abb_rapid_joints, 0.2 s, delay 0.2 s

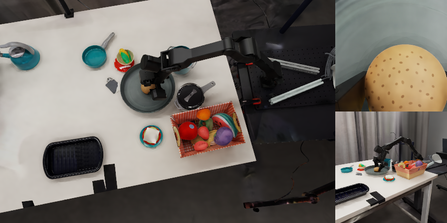R joints -1 134 109 -34 -8 -8, 572 10 28, 51 12 -85, 17 -98 -3, 60. Camera 505 374 954, -1 -26 -97, -100 7 0
MoveAbsJ [-1.3,133.7,109.0,-34.3,-7.5,-8.4], vmax, fine, tool0;
g_MoveTo 60.4;

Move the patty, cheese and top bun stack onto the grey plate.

MoveAbsJ [-1.3,133.7,108.6,-33.8,-7.5,-8.4], vmax, fine, tool0;
g_MoveTo 49.3;
